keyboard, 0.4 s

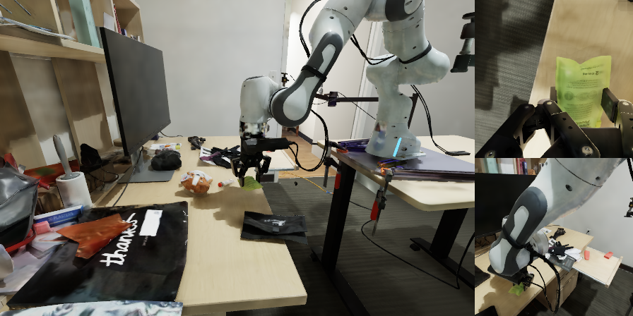R 44 347 689, -2 100 -2, -93 -3 -35, 54. Camera 397, 0 35 94, 100 0 0

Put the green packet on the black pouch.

> f1 w1 x40
